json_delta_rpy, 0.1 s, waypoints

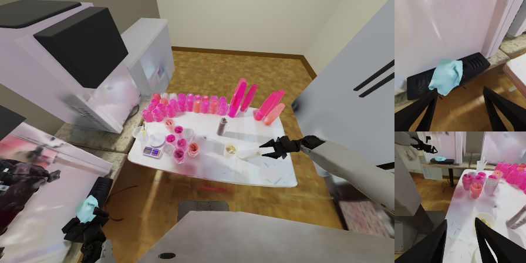R 407 -291 323, -4 94 -35, 100 4 0, 44. L 101 584 218, 49 74 -46, 84 -55 0, 72. Base. Head 0 58. Camera 158 61 916, 53 1 -85, 1 -100 0

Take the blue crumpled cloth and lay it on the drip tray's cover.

{"done": true}
